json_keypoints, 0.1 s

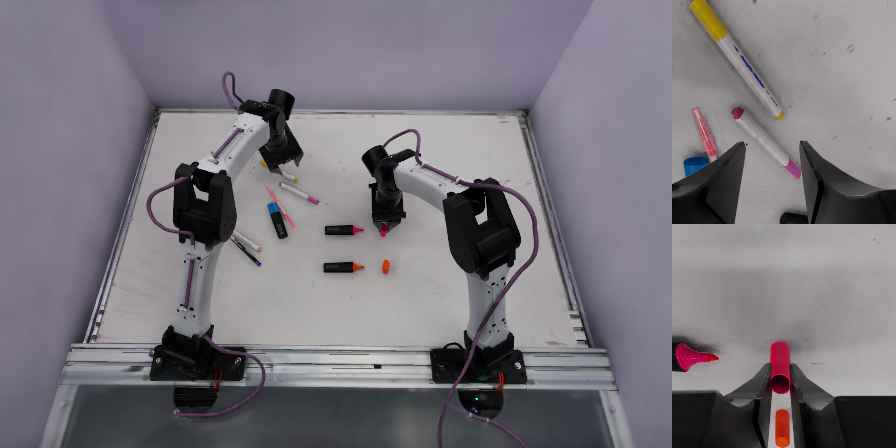R 339 -114 31, 14 0 -99, 1 -100 0, 15. L 494 139 76, 35 2 -93, 47 -87 16, 42. Camera -157 2 954, 48 1 -88, 1 -100 0
{"right": {"points": [321.3, -114.4, 149.3, 338.3, -97.0, 30.5, 338.7, -131.9, 30.6]}, "left": {"points": [451.7, 136.7, 187.7, 508.9, 111.9, 80.5, 479.8, 166.3, 70.6]}}

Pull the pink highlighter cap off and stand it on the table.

{"right": {"points": [321.9, -115.2, 148.3, 339.1, -105.8, 29.5, 339.1, -125.8, 29.6]}, "left": {"points": [463.6, 143.0, 183.5, 526.6, 132.1, 77.3, 486.5, 178.7, 67.0]}}
